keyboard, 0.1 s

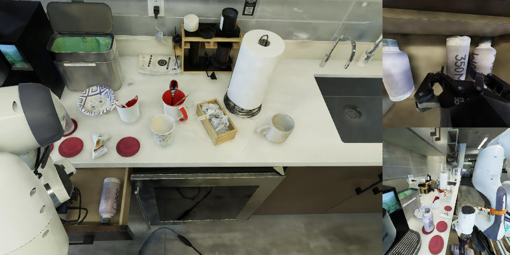R -444 974 310, -10 99 -4, -99 -10 -3, 77. Camera 1047, 4 82 56, 100 -5 0

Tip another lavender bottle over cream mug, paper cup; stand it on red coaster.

> f4 x1
